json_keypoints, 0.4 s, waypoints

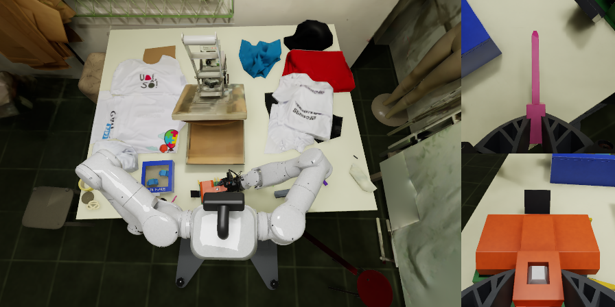R 197 54 73, -12 80 -58, 99 16 1, 32. L 88 323 94, 29 -18 -94, -48 -87 2, 13. Camera -15 -31 1343, 32 2 -95, 2 -100 -1
{"right": {"points": [212.2, -42.1, 143.2, 171.7, 50.2, 73.1, 223.0, 58.5, 73.7]}, "left": {"points": [53.5, 344.0, 206.8, 79.6, 308.4, 94.0, 95.8, 337.6, 93.5]}}

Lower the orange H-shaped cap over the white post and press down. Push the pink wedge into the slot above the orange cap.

{"right": {"points": [211.7, -42.9, 132.6, 186.8, 51.8, 62.5, 206.6, 55.0, 62.7]}, "left": {"points": [53.4, 343.8, 206.8, 82.8, 314.0, 93.9, 92.5, 331.5, 93.6]}}
